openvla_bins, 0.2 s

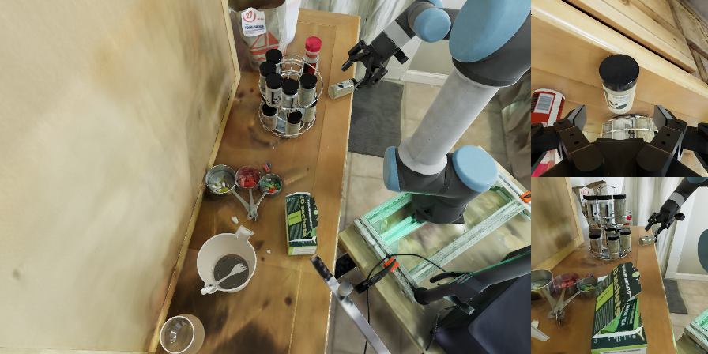R 274 -320 1088, -65 57 50, 38 82 -43, 76. Camera 891, 0 -46 -89

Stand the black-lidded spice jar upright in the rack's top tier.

126 131 133 128 128 128 200
